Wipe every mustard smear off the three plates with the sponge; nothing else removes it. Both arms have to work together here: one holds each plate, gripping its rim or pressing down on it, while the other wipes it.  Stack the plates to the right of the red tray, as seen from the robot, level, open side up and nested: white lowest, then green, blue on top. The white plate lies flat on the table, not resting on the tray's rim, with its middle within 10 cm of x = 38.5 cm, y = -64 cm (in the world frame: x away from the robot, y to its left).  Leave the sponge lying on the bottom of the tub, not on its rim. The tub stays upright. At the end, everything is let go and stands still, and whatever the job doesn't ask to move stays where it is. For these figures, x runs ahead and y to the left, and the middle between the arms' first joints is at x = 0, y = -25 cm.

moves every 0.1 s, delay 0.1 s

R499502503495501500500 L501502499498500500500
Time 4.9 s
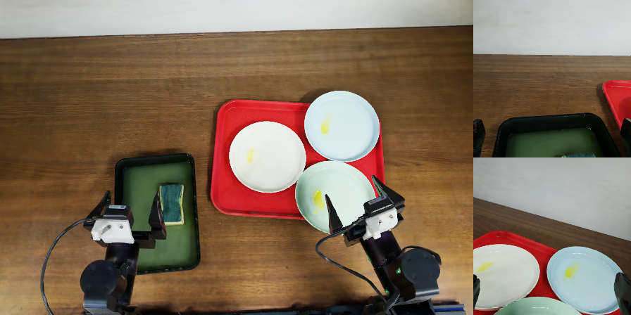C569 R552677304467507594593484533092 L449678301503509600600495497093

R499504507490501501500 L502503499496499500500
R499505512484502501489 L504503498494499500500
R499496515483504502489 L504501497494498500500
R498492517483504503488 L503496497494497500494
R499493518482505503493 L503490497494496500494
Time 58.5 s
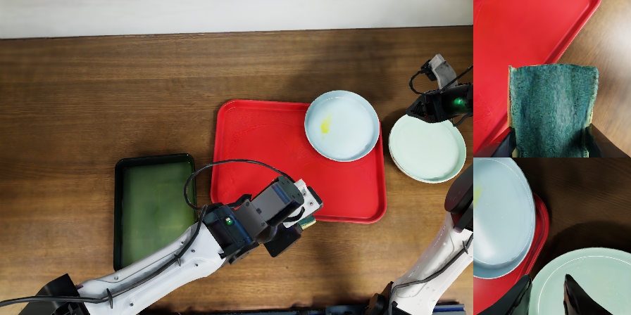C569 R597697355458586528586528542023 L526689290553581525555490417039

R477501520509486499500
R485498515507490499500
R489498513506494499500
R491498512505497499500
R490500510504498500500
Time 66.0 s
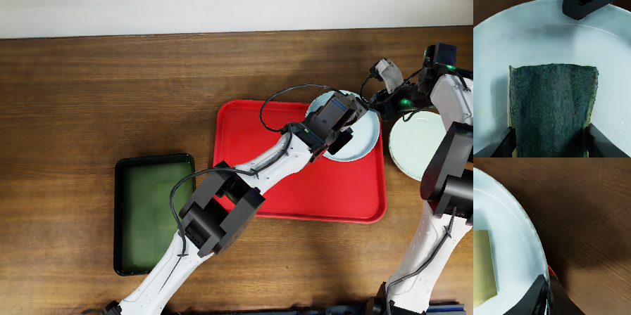C569 R580715368456584531579520558004 L562714356549568554567510426039

L487502523498498503490
L500504523
L515507513
L520508497
L518510488
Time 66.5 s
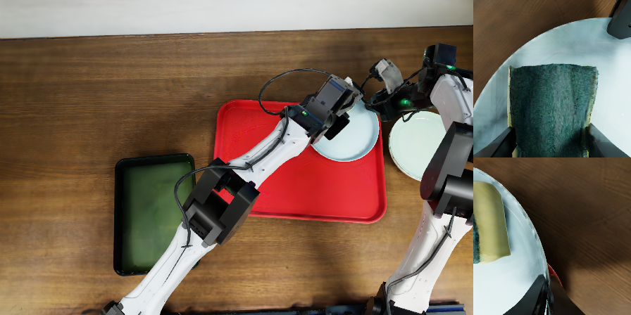C569 R580715368456584531579521557004 L561713365546570554568511428039

L512510478
L510512472
L497513465496500500490
L489513460494501501490
L485513468494501501490
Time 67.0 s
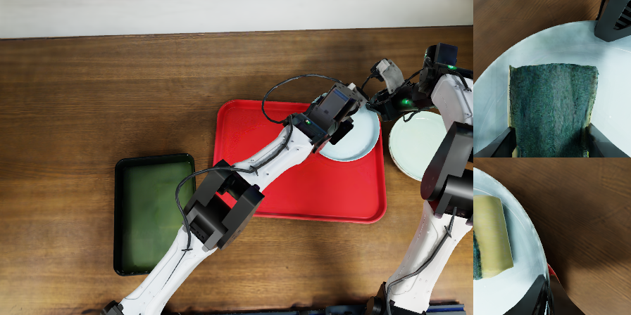C569 R580715367455584531579521557004 L562713361546567558569514429039

L484512480494501501490
L487509491495501501490
L491508496495502501490
L492506504495501501490
L493504511496501501490
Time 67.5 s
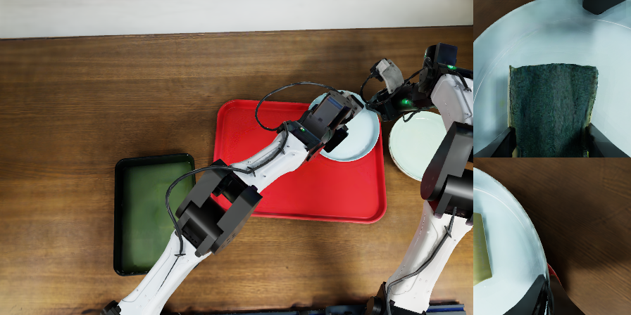C569 R580715367455584531579521558003 L559714358546569556568512428039

L503504517
L512505518
L518507506
L520508496
L514494489
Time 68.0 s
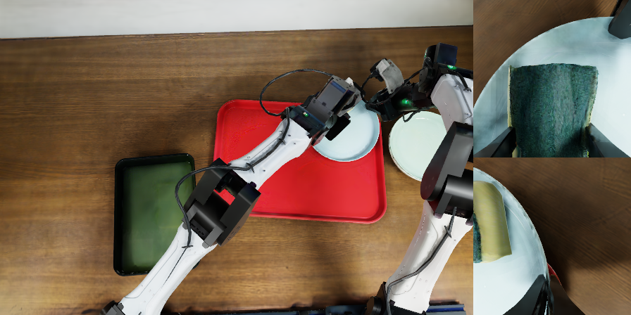C569 R580715368455584531579521558003 L561713364545570555569512428039

L511479488
L509477489
L505464487
L499455483501500497490
L494445479501500497490
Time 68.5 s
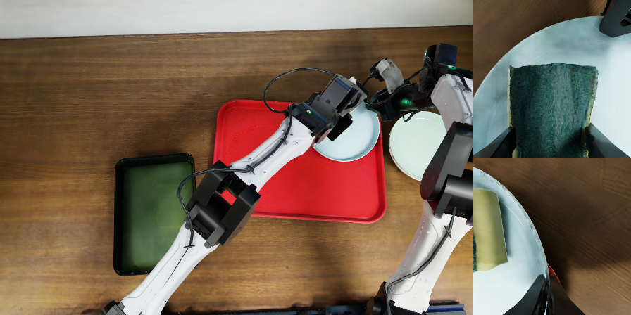C569 R580715368455584531579521558003 L560712363543573552568512428039

L486441475503500495490
L479446472503501495490
L472458470502501496490
L481471477501501496490
L478476478501501497490
